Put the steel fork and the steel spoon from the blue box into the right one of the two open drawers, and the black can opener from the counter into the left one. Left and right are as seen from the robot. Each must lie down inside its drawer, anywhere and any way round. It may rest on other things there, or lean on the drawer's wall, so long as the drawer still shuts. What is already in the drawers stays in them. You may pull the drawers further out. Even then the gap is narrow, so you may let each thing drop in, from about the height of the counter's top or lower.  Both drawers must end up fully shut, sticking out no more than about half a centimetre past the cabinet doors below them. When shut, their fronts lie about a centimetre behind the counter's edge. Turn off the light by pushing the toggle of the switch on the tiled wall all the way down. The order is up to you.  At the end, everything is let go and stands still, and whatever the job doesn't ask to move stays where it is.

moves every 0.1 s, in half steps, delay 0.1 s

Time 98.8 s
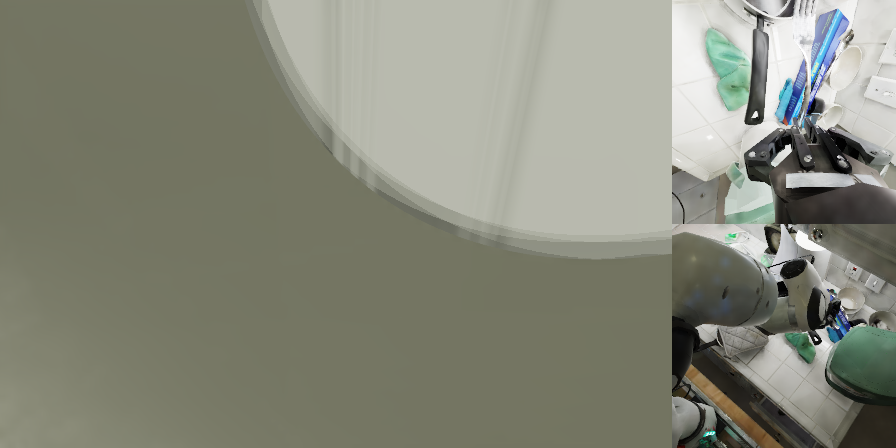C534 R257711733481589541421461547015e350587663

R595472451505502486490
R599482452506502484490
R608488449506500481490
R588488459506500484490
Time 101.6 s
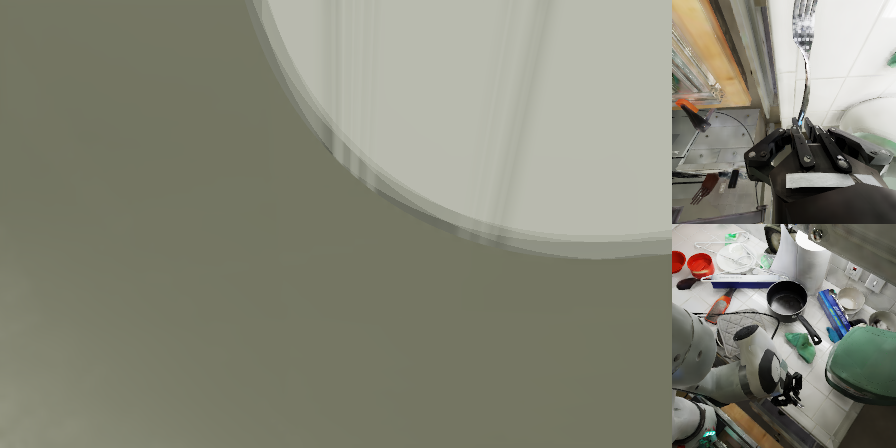C534 R333730722522585548409500542014e365581645

R570526520493498493490
R565534518488494495490
R566538519487494496490
R558536520487494496490
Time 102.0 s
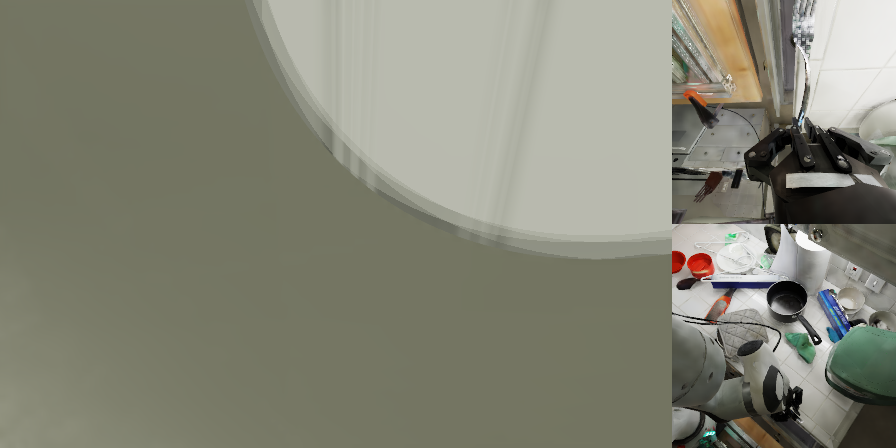C534 R345734724525587543409506542014e366582651

R538538521491496498490
R521538519496496499490
R508536518
R504534517
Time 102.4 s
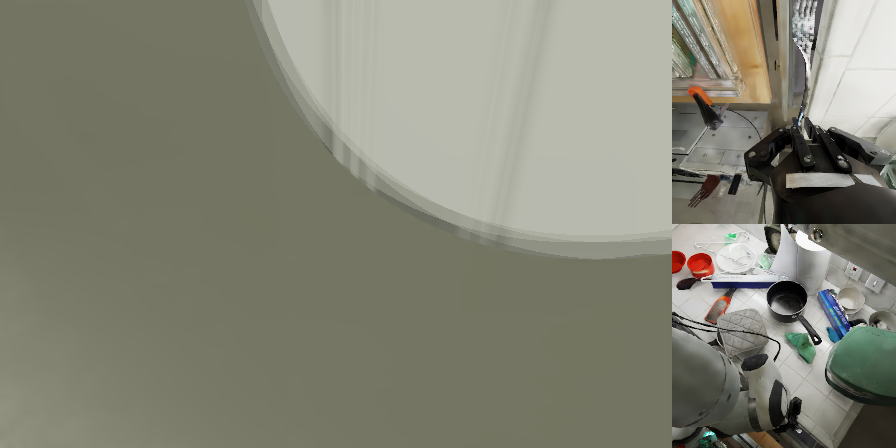C534 R351739724526588539409509540014e366583658

R504530517
R505526518501500501490
R507522519
R507520519
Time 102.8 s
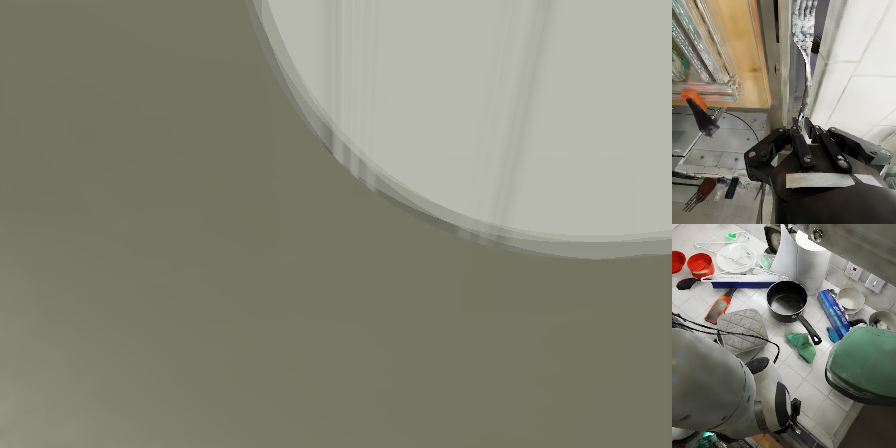C534 R351743724526589538408510539014e365584663

R507518519
R507512517
R507508517
R505502518506502500516
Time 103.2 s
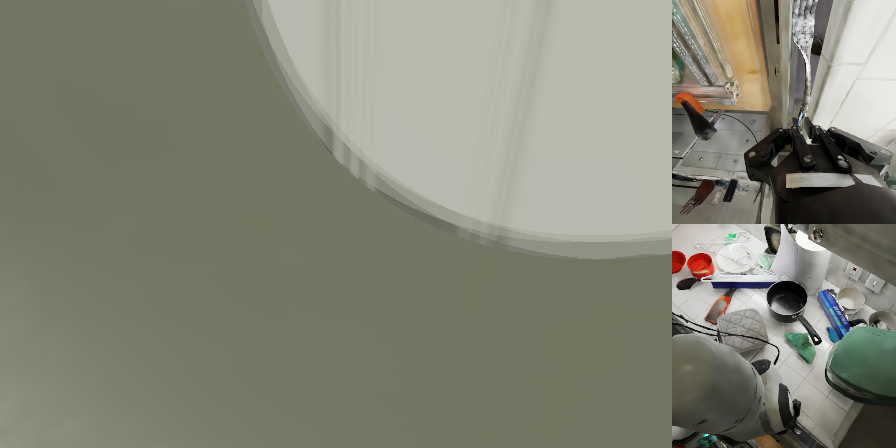C534 R351746724526589538408510539014e364585667

R505500518506502500516
R505498518506502500516
R505498518506502500508
R506498514
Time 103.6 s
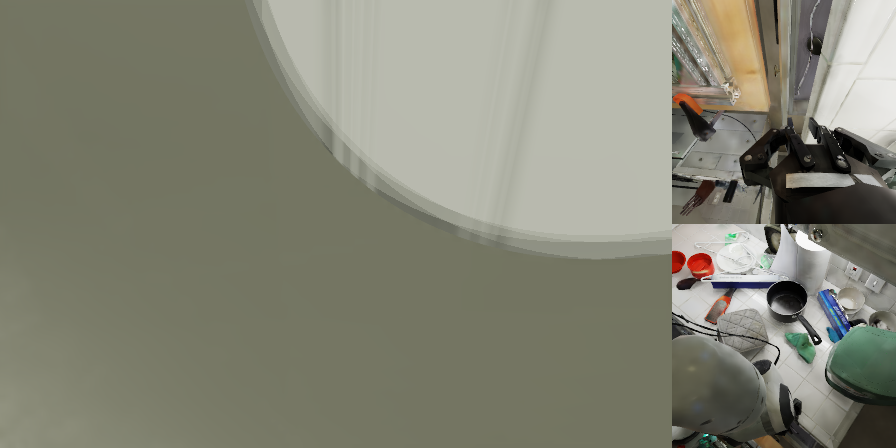C534 R351746725525589538408510539030e364586668

R506500511
R503500506
hold
hold
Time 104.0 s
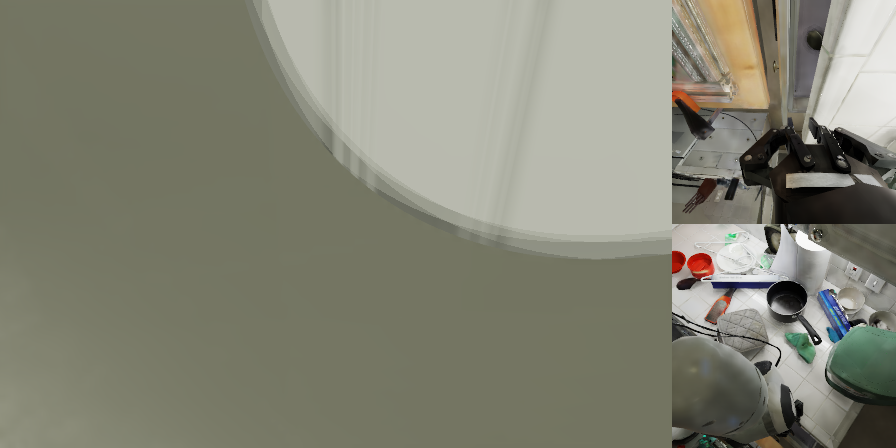C534 R352746727526588539409509540030e364586668

hold
hold
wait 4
R483462492503500503528
R465422488504500504528
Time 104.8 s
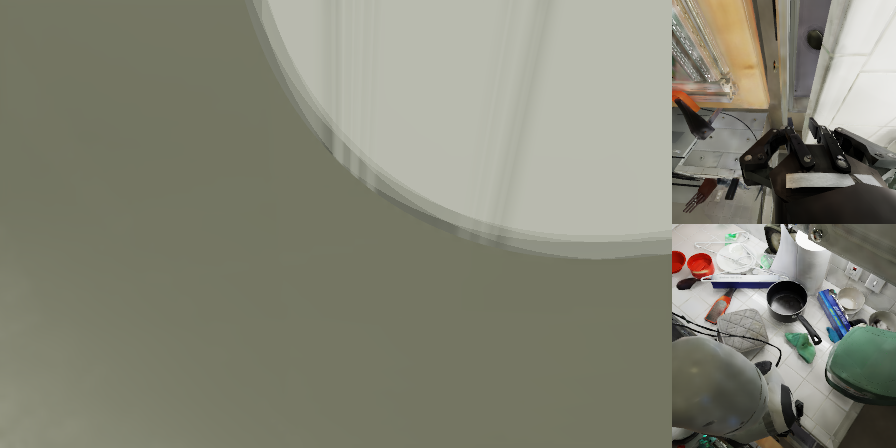C534 R352746727526588539409509540032e364585666

R427398480509500508526
R395382470515498511516
R389396465516496512507
R399416463518496510500
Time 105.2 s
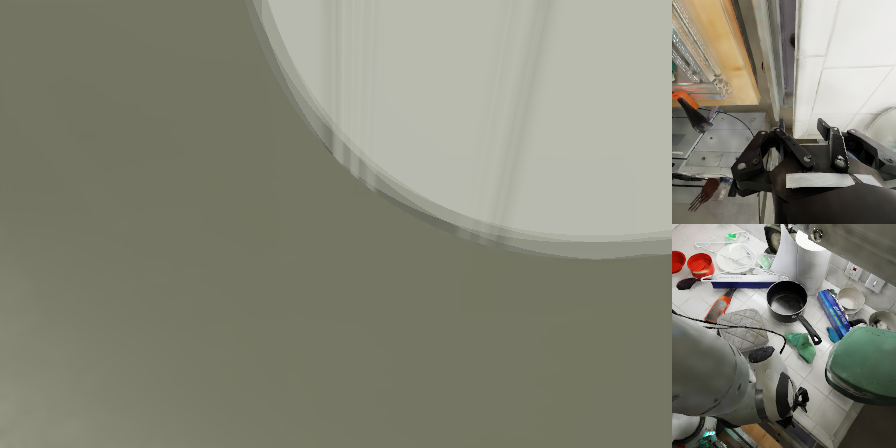C534 R337734726522588543409502542058e365583655

R416434468515498508500
R449456476510498504500
R446464479509500505500
R440466480509502508500
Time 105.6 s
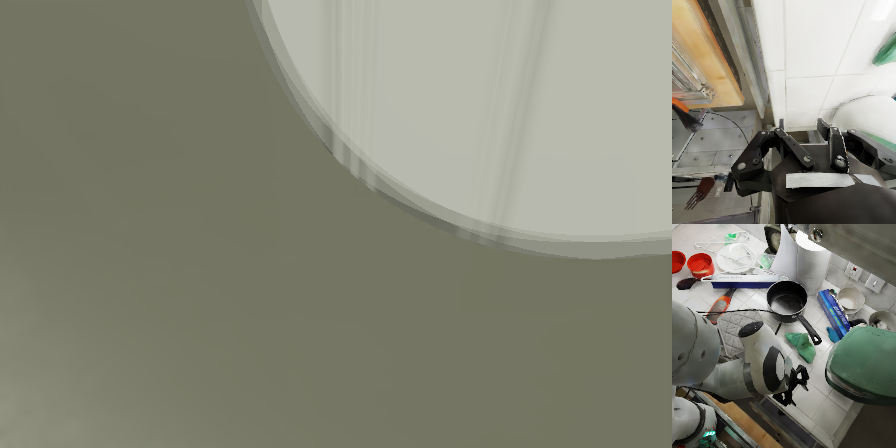C534 R326727723518586548409497541058e365581646

R423462481510504509500
R436466488509504508500
R430464491510502509500
R425464494509502511500
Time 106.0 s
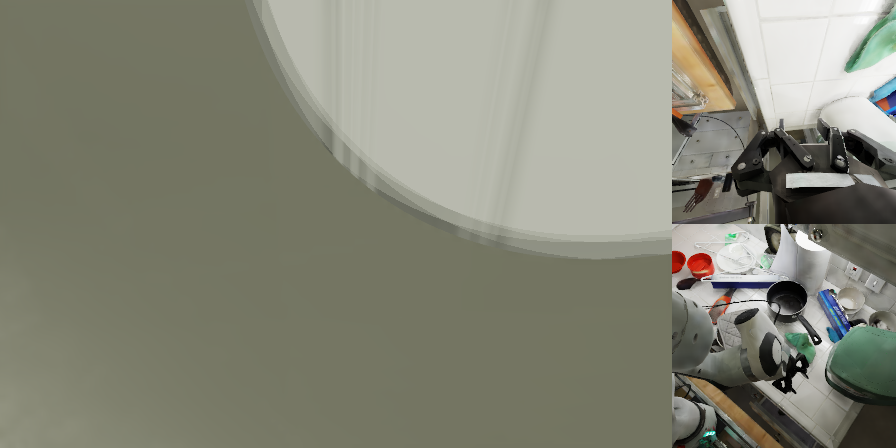C534 R315724721514585551409491540058e365581643

R415460493508504512500
R430466494505504510500
R426468493503504511500
R422468494502502513500
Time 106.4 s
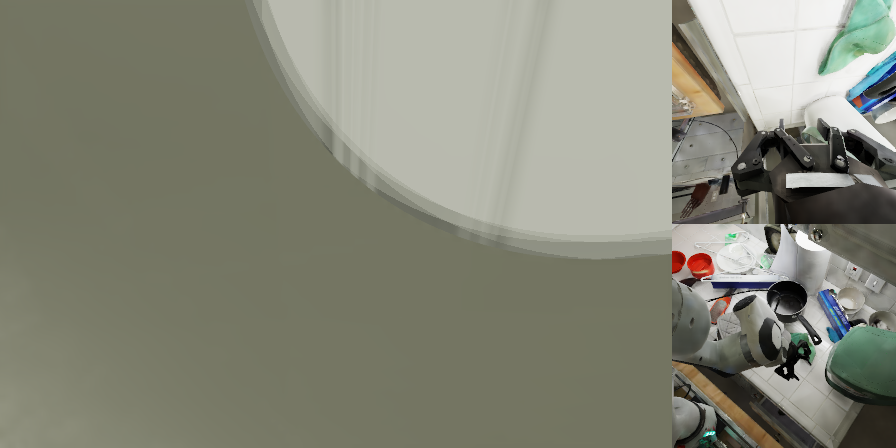C534 R305720720510584554410485540058e364581642

R411468495504502514500
R427476494502502510500
R423478495501502511500
R418480496496504513500
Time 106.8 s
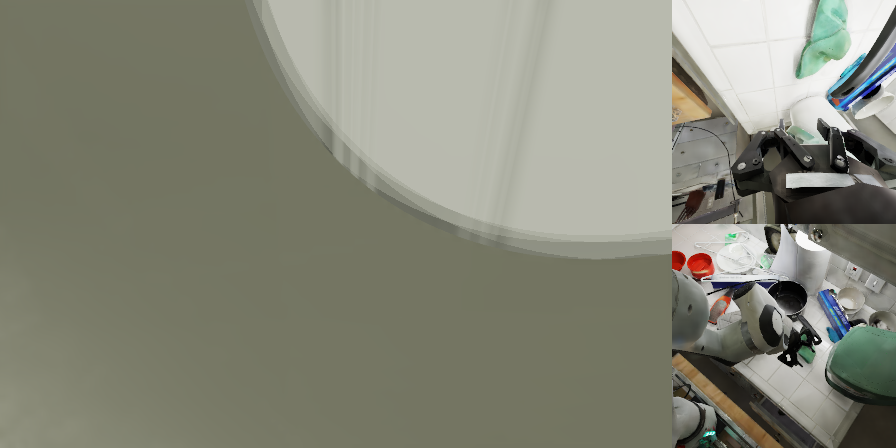C534 R293714720504583556411477539058e363581642

R408476498497504516500
R425482497496502513500
R419484497495502514500
R413486497492502515500
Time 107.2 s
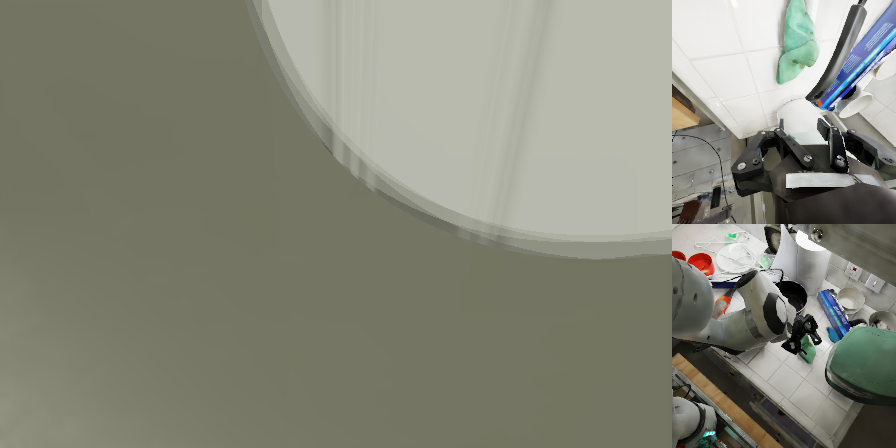C534 R283710721498582557413471539058e361582644

R401484497492500517500
R416490494492500515500
R412498496490500518500
R406504496485500519500
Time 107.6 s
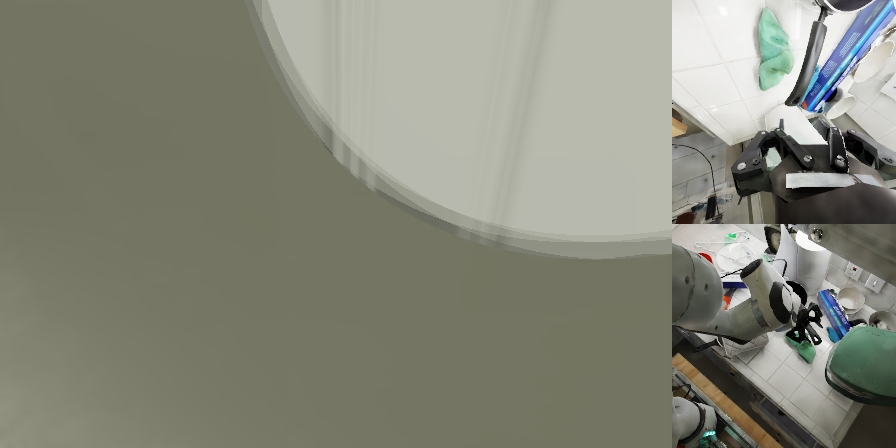C534 R273708722493583556414466539058e359582647

R394506498486498522500
R411508498487498518500
R408520498484498518500
R404528499483498519500
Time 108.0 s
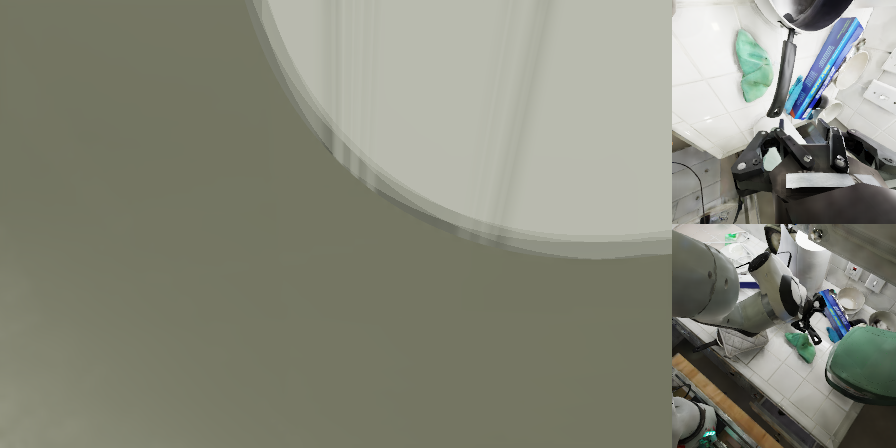C534 R260707722485584552417461540058e354584654

R394534501480496522500
R412530502483498519500
R415540504481496518500
R415548507480496519500
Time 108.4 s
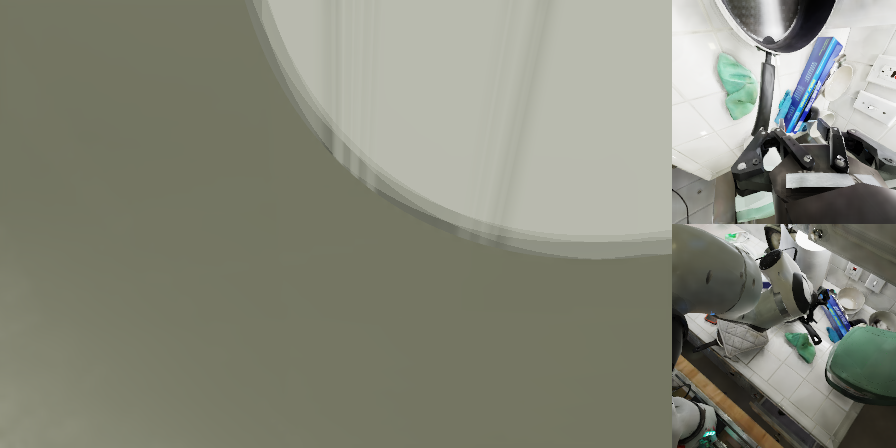C534 R249711723478586545420457543058e348587662

R407556510477496522500
R424548510481496518500
R418548510478496515500
R411546509474496517500
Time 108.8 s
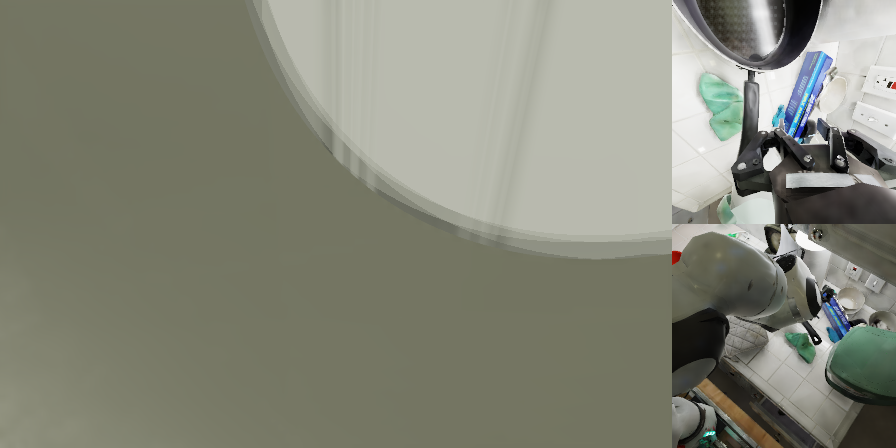C534 R240718724471588537423456546058e342593671

R401546508468494517500
R420534508477494514500
R416532510472494513500
R408528506468494512500
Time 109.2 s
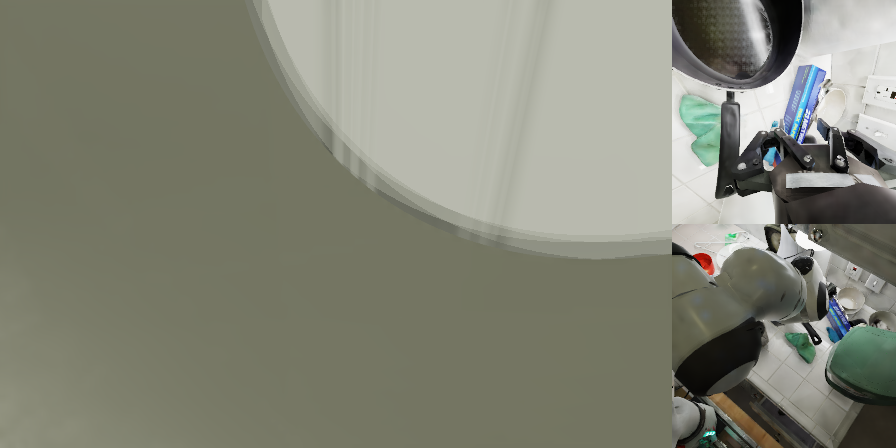C534 R230723724467590527425457551058e338599679

R408522506467494510500
R407520508464494508500
R410518508462494506500
R415514507463494505500
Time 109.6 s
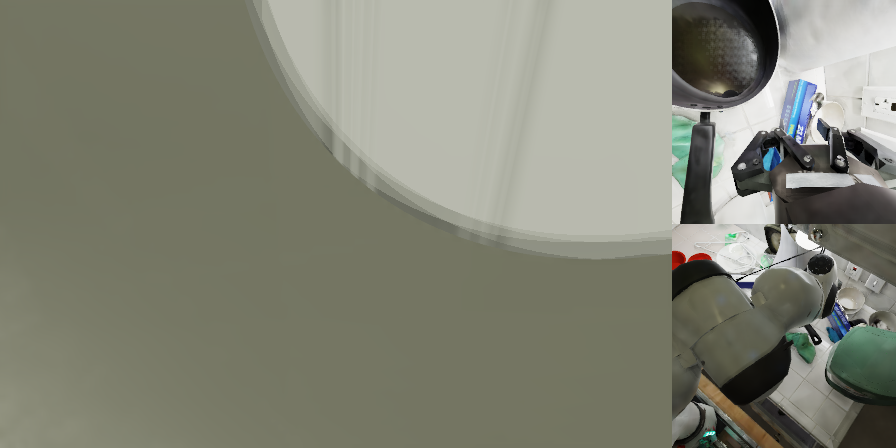C534 R219726725463592513426462556058e337607690

R432510506472494504500
R441508503475494504500
R450506498477496501500
R455502497477496501500
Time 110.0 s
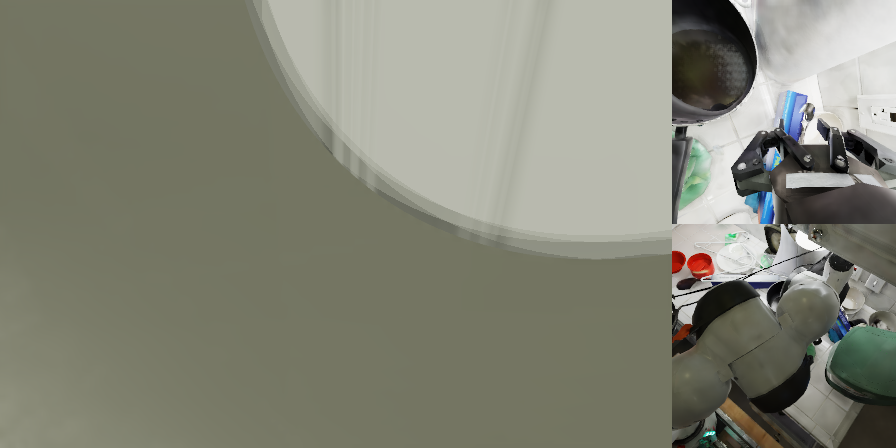C534 R210728726462592499426470560058e335617698

R460500496480496501500
R464498498483496501500
R470500497483496501500
R473500497483496501500
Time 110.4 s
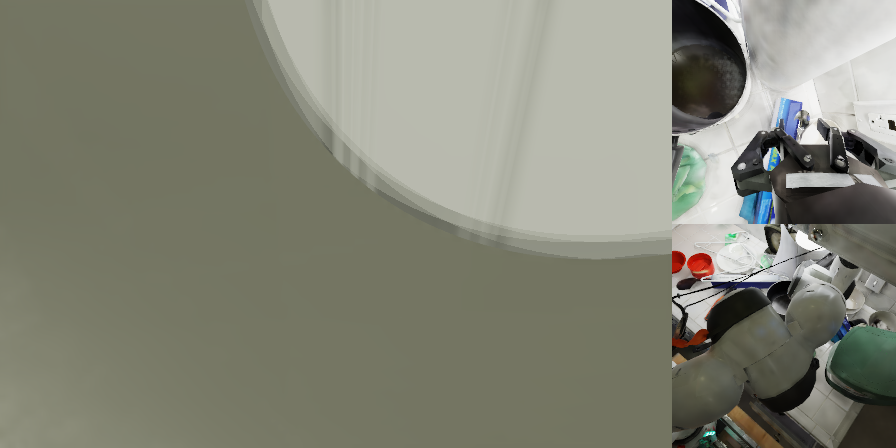C534 R205728726462592493426474562058e334622701

R473498497483494501500
R476498497486494501500
R481498497490496502500e487516502
R487500496493496502500e490508499
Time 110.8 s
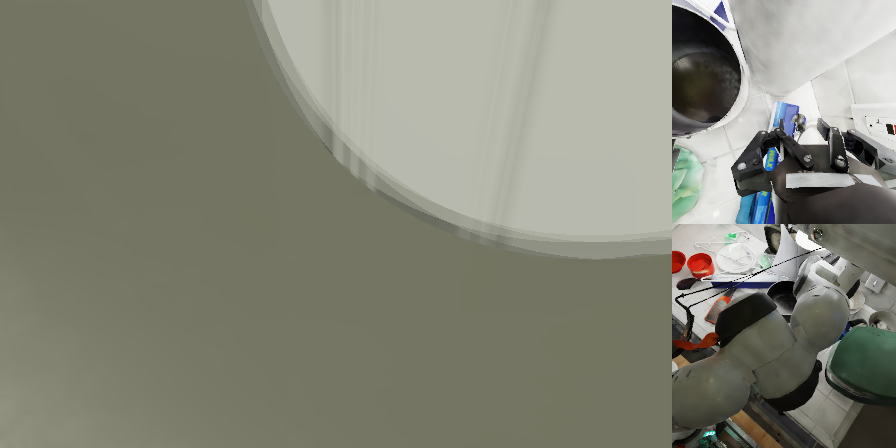C534 R203728726462592488425477562058e333625702

R493500493494496500500
R493500493
R494500495
R494500497
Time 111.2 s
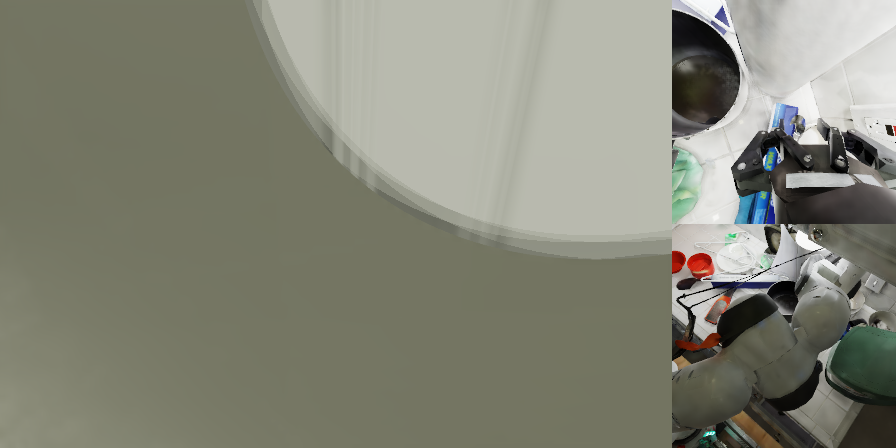C534 R202727725462591486425479562058e332626703

R497500500
hold
hold
hold
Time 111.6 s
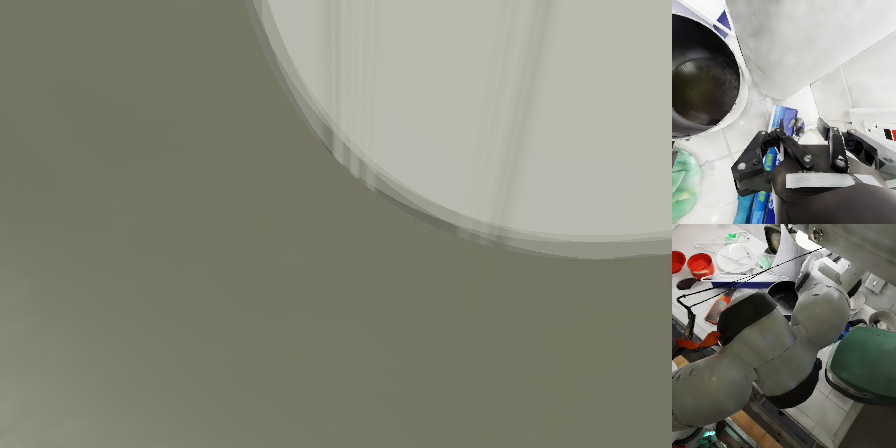C534 R202727725462591485424479562058e332626702

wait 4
R499510499499500499500
R497522500494500497500
R494532500494500497500
R492538500493500499500
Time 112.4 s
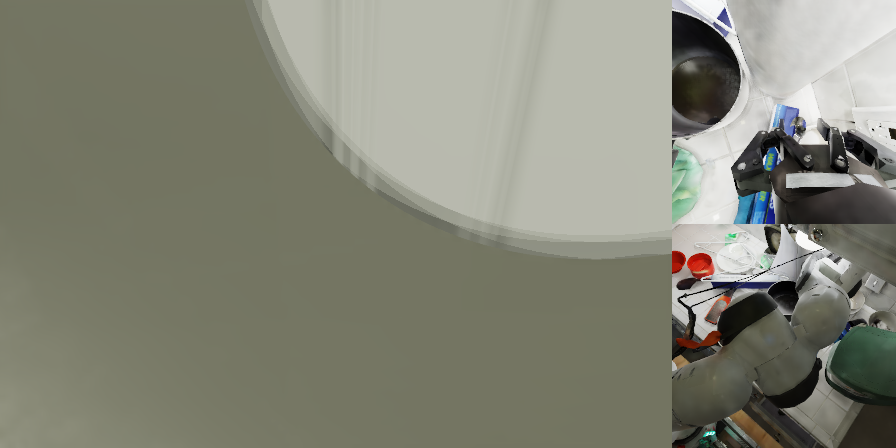C534 R202729725464592484424481562058e331627703

R490540502494500500500
R492538500
R493526502
R493512502
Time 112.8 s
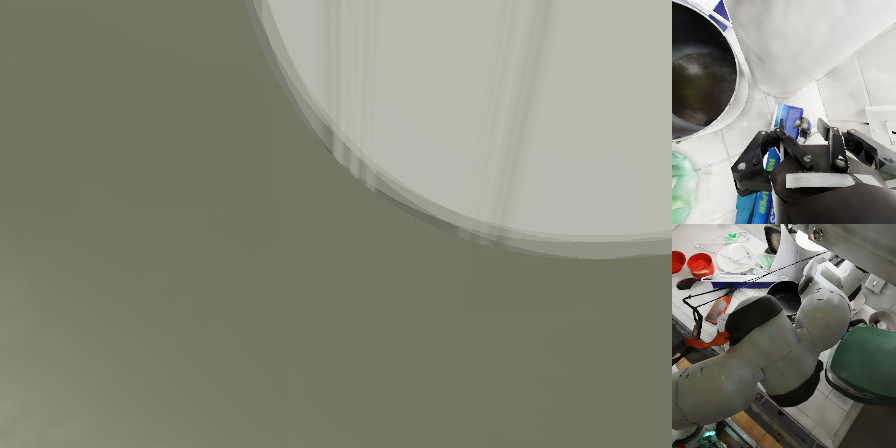C534 R202734725464592481424483562058e330630704

R493502502
R494498503
R494500503
R496500502
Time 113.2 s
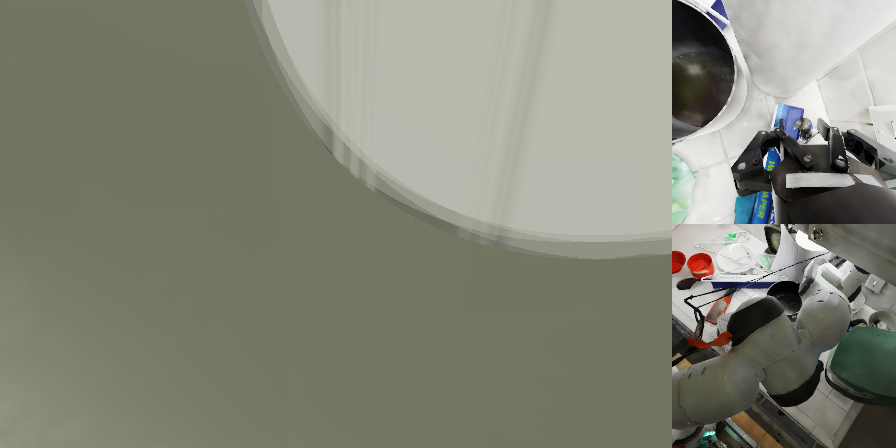C534 R201735725464591481424483562058e329632704

R496500502500500500460
R497502500500500500460
R497502500500500500460
R500502500500500500460
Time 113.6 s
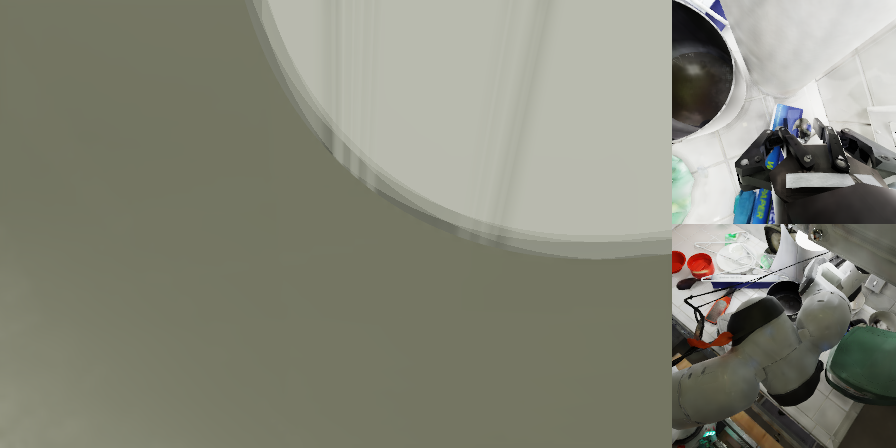C534 R201735725464591481424483562041e329632704

R500502500500500500464
R501502501500500500468
R501502501500500500468
R503502500500500500468
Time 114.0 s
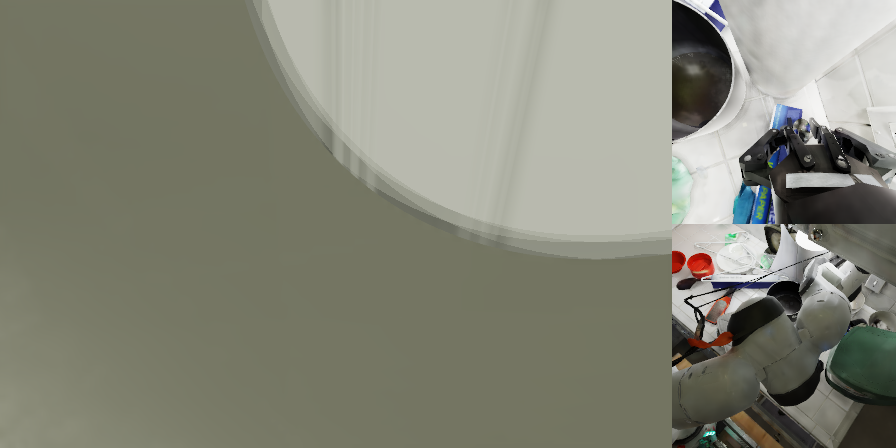C534 R201735725464591481424483562032e329632704

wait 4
R510476498
R517450496502500504490
R534430493503502508490
R552414490506502514490
R553430489506502511490
R549452485506500505490
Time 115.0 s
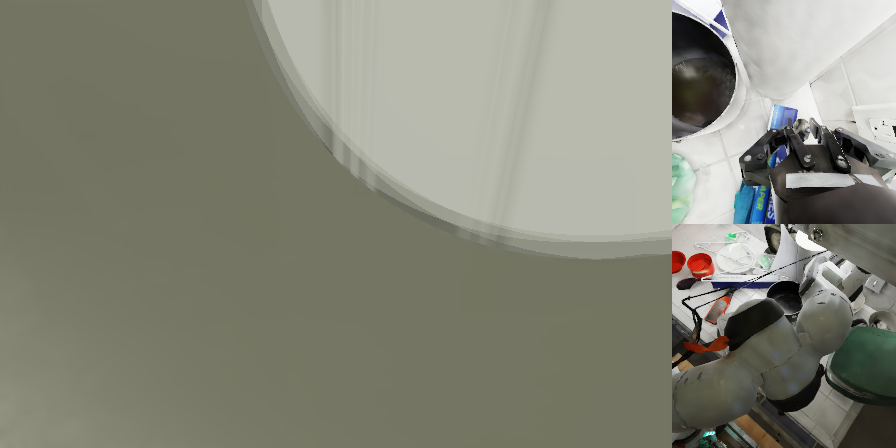C534 R202727726458589482426478563032e333628704

R536474484
R522482482
R515484484
R514482488
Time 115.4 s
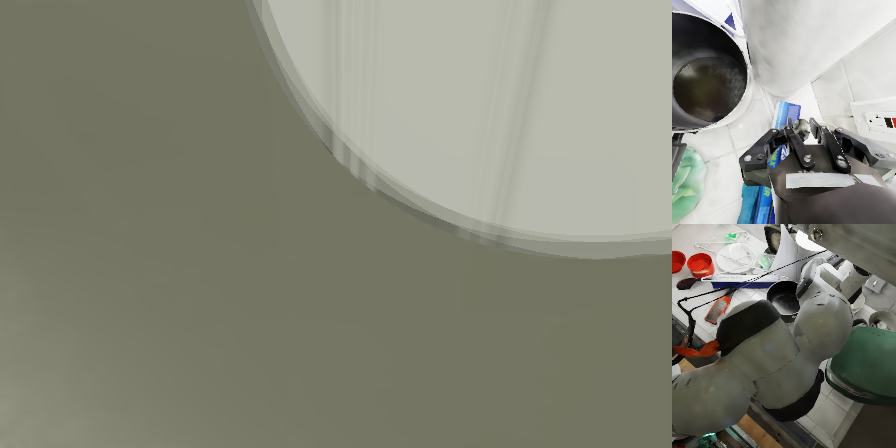C534 R205726725458589483425477562032e337624704

R514482491
R511486494
R508490497
R503496497
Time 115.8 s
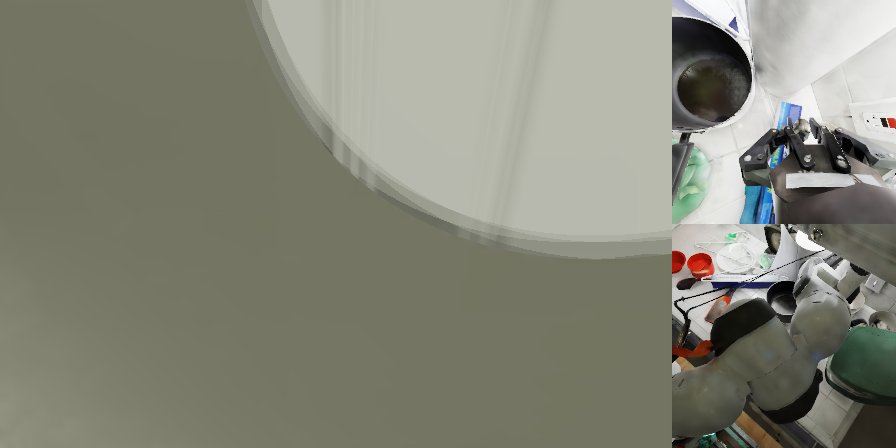C534 R207724724458589484426476562032e338622703

hold
R496504499
R494504500
R493502502
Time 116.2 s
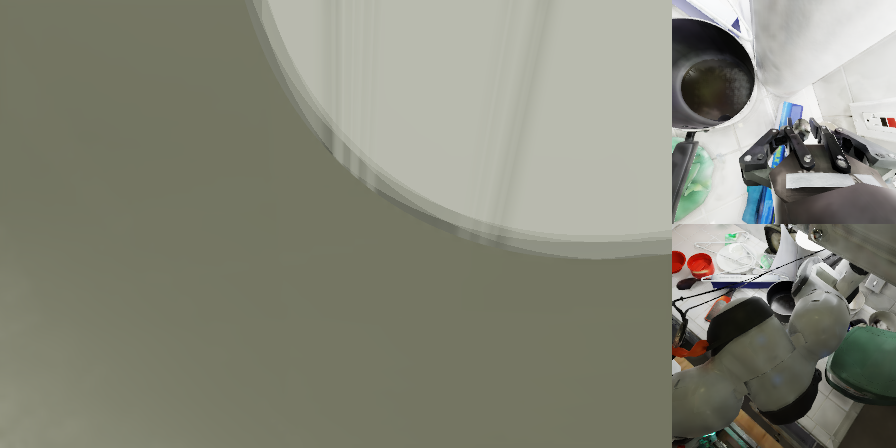C534 R208724724458589484425476562032e339620703

R494502503
R494502503
R494502503
R494502503
R494502503
R523508499511504499490
R552514496525510499490
R558516493527508497490
R585508483534510493490
R599492479536512490490
